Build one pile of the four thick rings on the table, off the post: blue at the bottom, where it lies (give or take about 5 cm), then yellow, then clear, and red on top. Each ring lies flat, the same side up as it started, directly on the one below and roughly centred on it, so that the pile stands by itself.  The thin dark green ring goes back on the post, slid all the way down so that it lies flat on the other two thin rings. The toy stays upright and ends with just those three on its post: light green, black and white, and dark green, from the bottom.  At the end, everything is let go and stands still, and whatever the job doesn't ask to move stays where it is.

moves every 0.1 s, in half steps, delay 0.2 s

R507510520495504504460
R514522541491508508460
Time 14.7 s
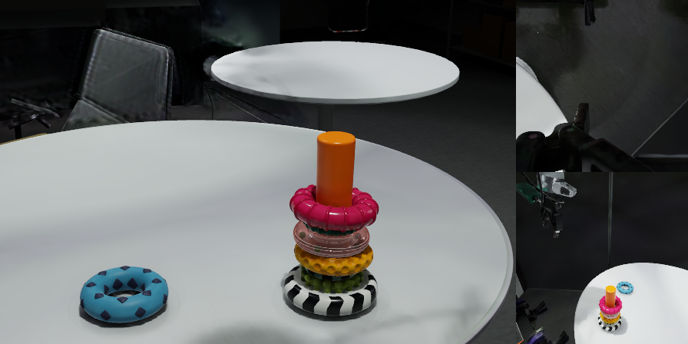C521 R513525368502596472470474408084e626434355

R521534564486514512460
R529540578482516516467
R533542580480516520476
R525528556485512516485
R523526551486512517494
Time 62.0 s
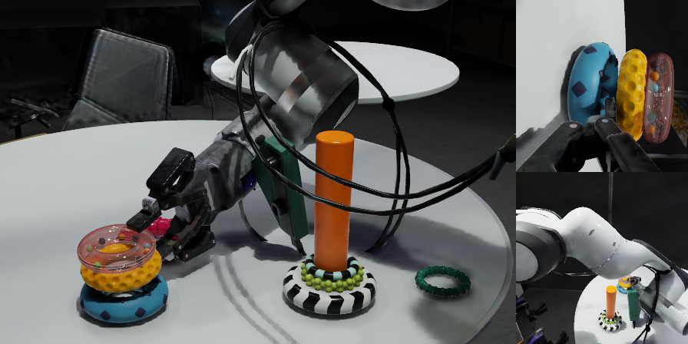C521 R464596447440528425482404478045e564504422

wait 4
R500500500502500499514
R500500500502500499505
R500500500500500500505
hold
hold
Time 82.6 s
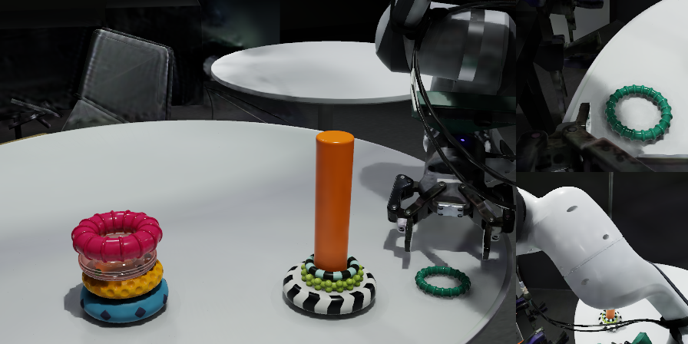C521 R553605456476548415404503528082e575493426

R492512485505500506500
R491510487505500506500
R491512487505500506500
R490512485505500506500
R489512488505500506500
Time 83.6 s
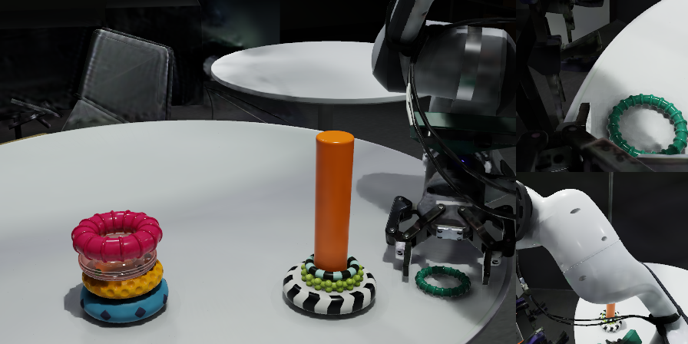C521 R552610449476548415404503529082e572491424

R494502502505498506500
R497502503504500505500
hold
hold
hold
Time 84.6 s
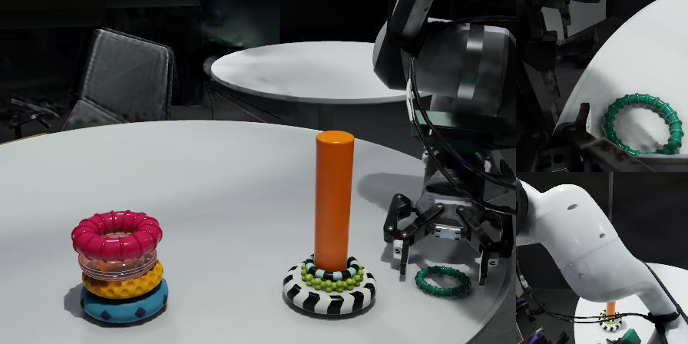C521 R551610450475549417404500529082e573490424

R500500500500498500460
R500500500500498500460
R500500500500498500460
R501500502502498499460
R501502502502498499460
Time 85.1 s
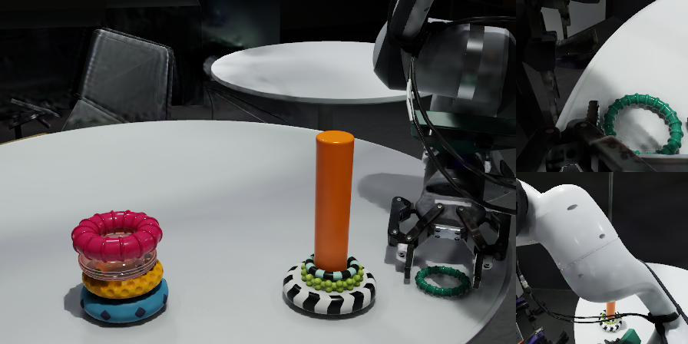C521 R551610449475549417404500529070e573490424

R501502502502498499460
R500502500500498500460
R500502500
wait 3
R501480502
R501458502
R497418500
R495384497
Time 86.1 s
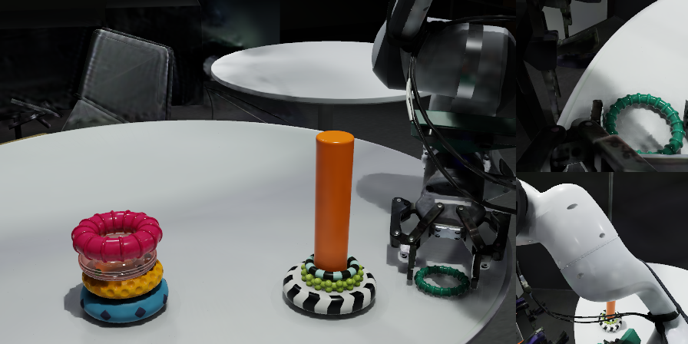C521 R551610449476549417404500528065e573489424

R491356489
R487342485496504495490
R476340479496506495490
R469344474496506495490
R458352470496506495490
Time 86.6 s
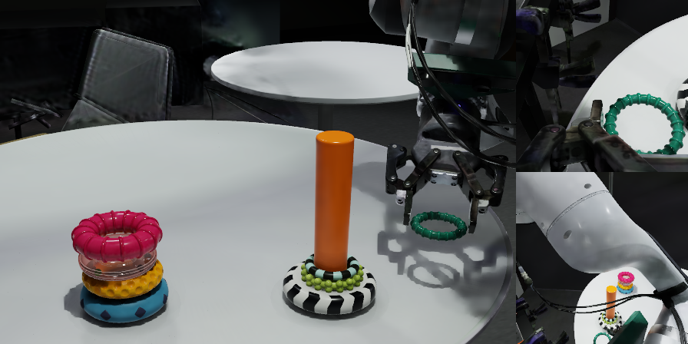C521 R549591452477550417403498526065e575478419

R450360467496504495490
R436372466495504497490
R424384465495504497490
R420416466495506497490
R420444469495506497490
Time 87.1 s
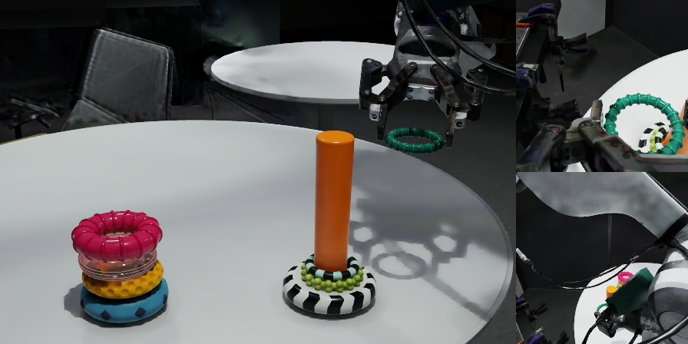C521 R539565449477551417403498526065e577464410

R429466474493506498490
R445480482493506498490
R454492490493508498490
R459498496494508500490
R463504500494508500490
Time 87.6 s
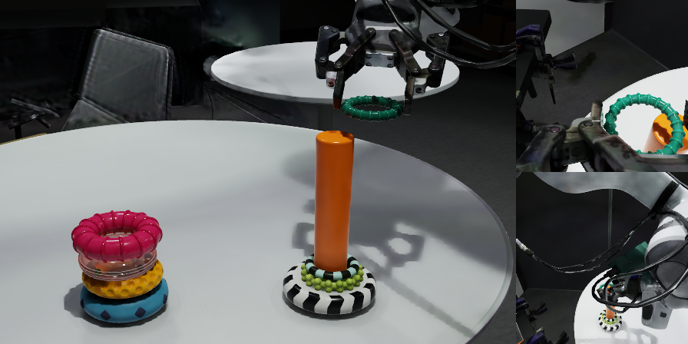C521 R527556444478551417403499525065e575460405

R464508502496508498490
R466510503496506498490
R466512503496506498490
R466514506497506497490
R466516506497506497490
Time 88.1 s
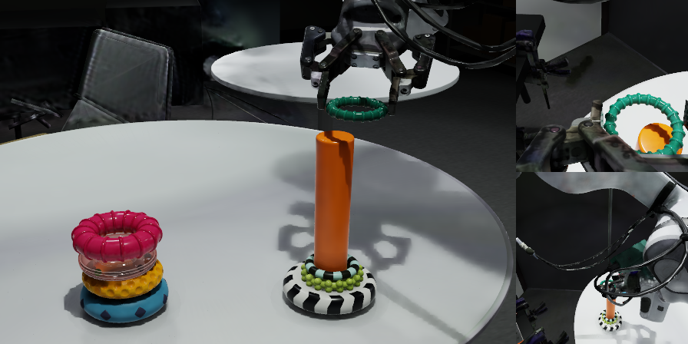C521 R523556443477550417403499526065e575460405

R471514507497506497490
R477510507496506498490
R481508509496506498490
R482508510496506498490
R484506512496506498490
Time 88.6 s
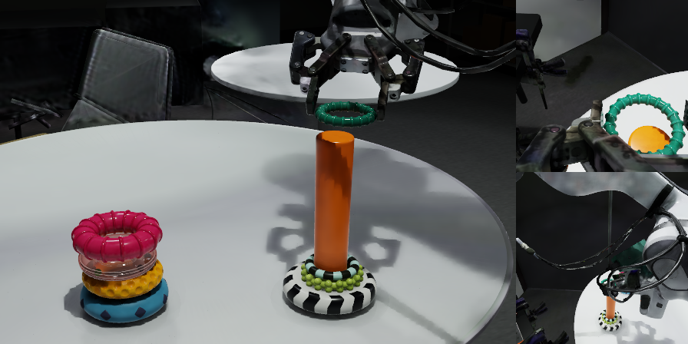C521 R520557442478551417403499526065e574461405

R485506510496506498490
R488506508496506498490
R494504505
R498500504
R503496503
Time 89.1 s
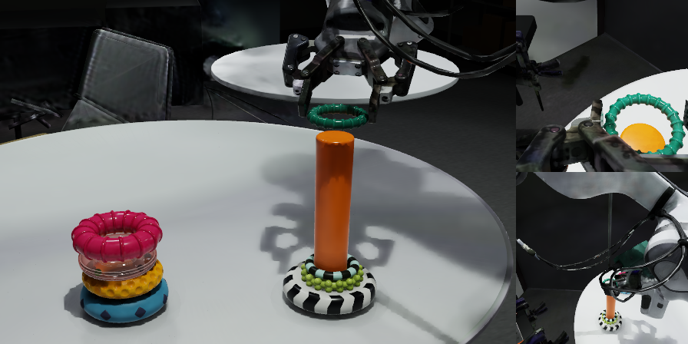C521 R518558443476550417404500528065e573462406

R504494502
R504492499
R503494497
R502496496
R502498496
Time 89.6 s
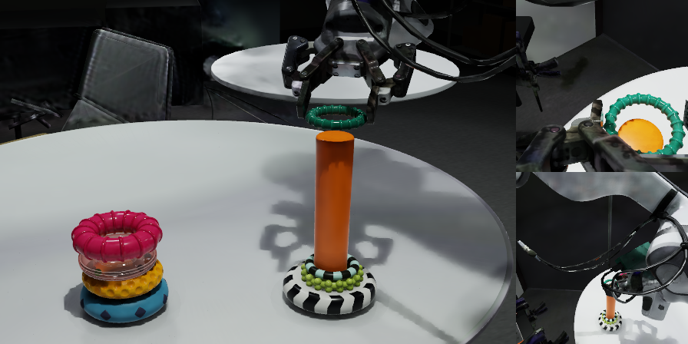C521 R518558444475549417404500529065e573463406

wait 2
R500510500
R498520501
R497528503
R497536503
R498542504
R497546505
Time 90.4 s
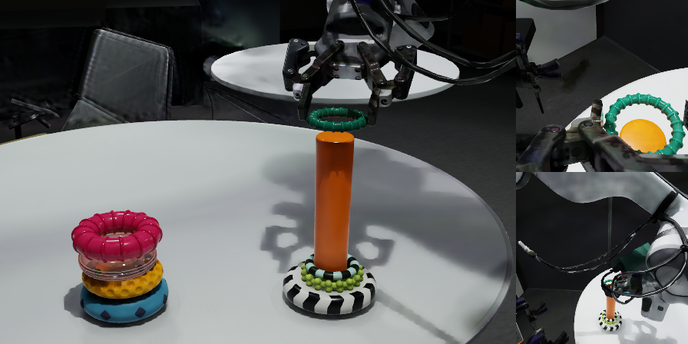C521 R518559443475548416404501529065e572464407

R495560507
R494574508505498503490
R494592508505498503490
R494606508505498503490
R494596508504498505490
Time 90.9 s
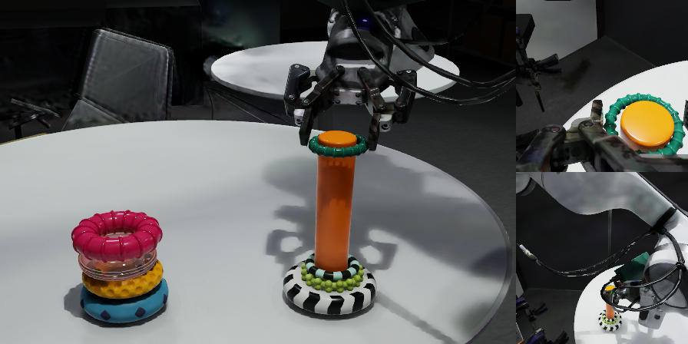C521 R519567443476548416404503529065e570467409

R494596508504498505490
R494590508505498506490
R494584511505498506490
R494564508505498506490
R494556508504498505490
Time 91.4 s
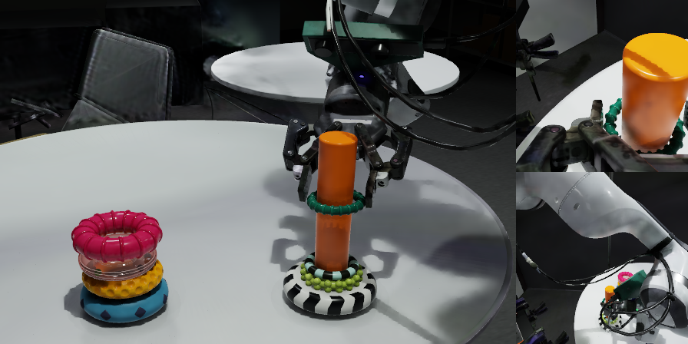C521 R519583443476548416404503529065e567475412

R494548508504498505490
R494544508504498505490
R494542508505498506490
R494540508505498506490
R495536507505498506490
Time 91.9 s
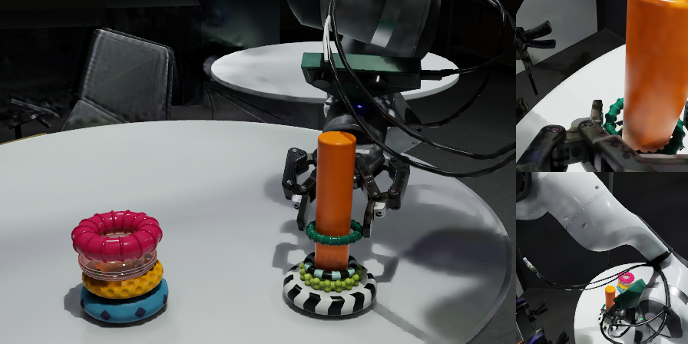C521 R518591443476548416404503529065e566480415

R495534507504498505490
R495534507504498505490
R495532507505498503490
R495526507507498505490
R494520505505498506490
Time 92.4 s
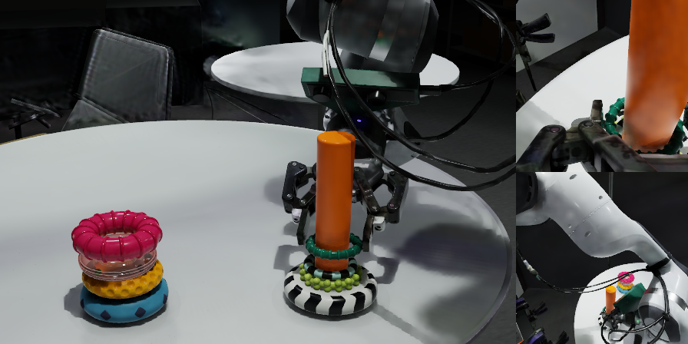C521 R518595443476548416404503529065e565483416

R494516505505498506490
R494514505504498505490
R495514507504498505490
R495514507504498505490
R497512505
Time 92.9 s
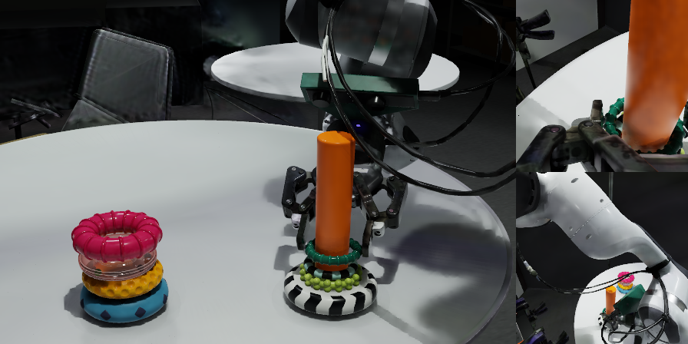C521 R518597443476548416404503529065e565484416

R500508503
R501504502
hold
hold
hold
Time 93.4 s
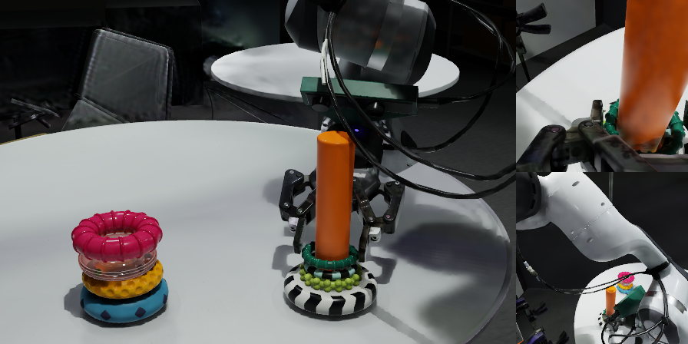C521 R518598444475549416404500529065e565485417

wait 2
R503500497502500499518
R502498499502500499518
R502498499500500500518
R500498497500500500511
hold
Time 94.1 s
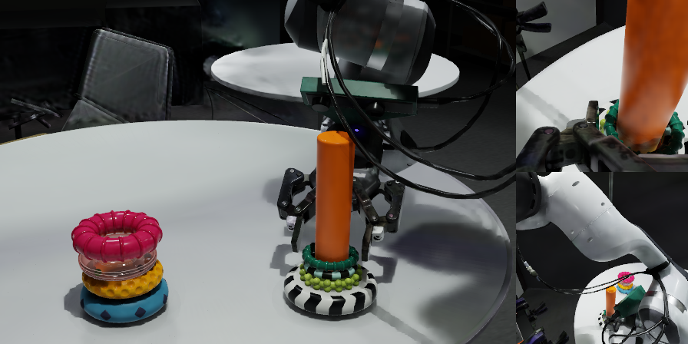C521 R518598444476549416404500528075e565485417

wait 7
R505488512
R510480526
R517464549
R521448567
R522422574
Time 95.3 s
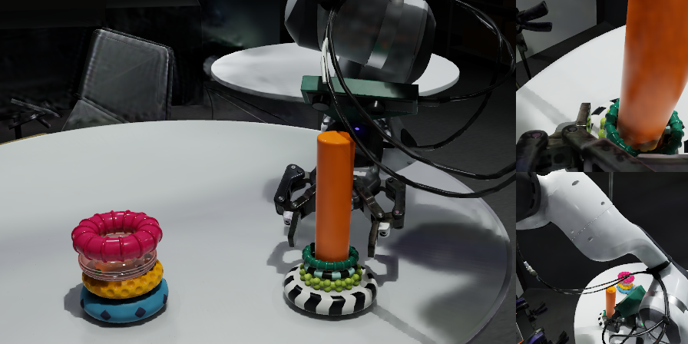C521 R518598445476550417404500528082e566485417

R523404575
R518402564
R515404551496500495500
R509434529496500495500
R506462513495498494500
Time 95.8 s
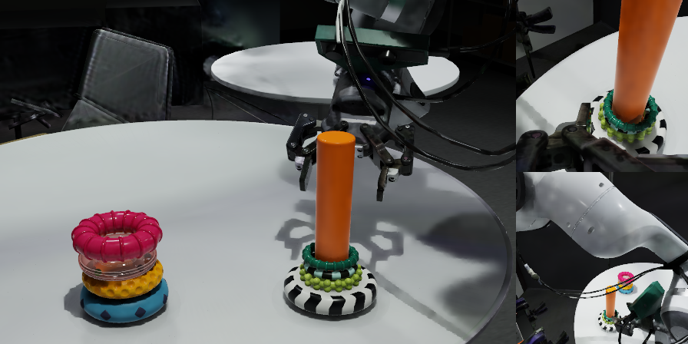C521 R521586457474550417404498529082e571484420

R504486502495498494500
R503496497495498494500
R503498497495500494500
R502498499496500495500
hold
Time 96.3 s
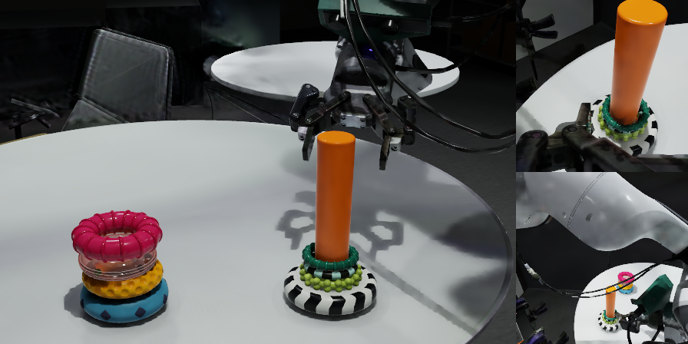C521 R522578460474551418404498529082e573482421

hold
R500504503
R500504503
R498504501
hold
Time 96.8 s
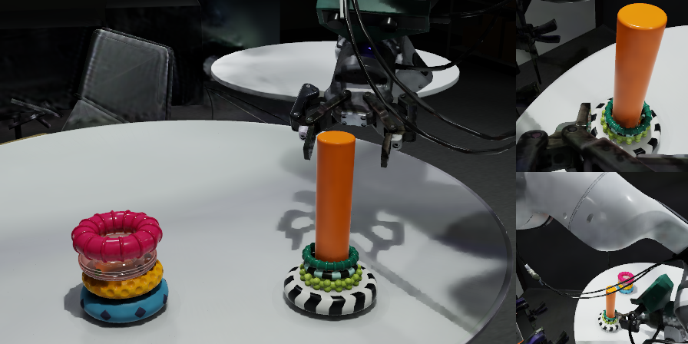C521 R523578460475550417404500529082e573483421

hold
hold
hold
hold
hold
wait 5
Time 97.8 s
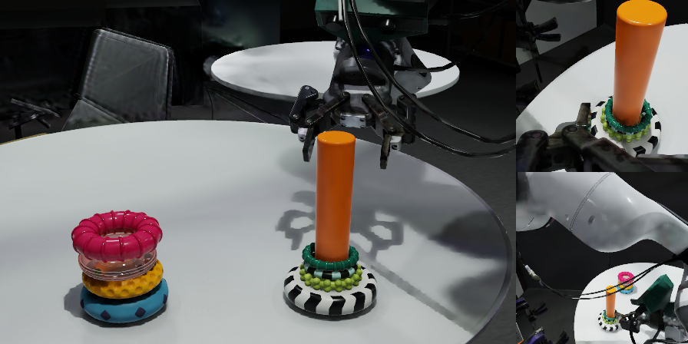C521 R523578460476550417404501528082e572484421

hold
hold
hold
hold
hold
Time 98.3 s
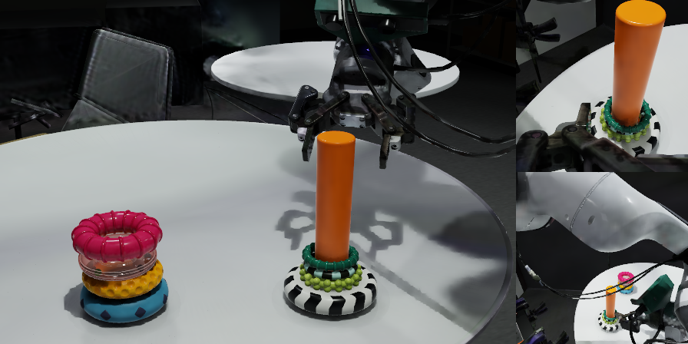C521 R522578460475550417404500528082e572484421

done
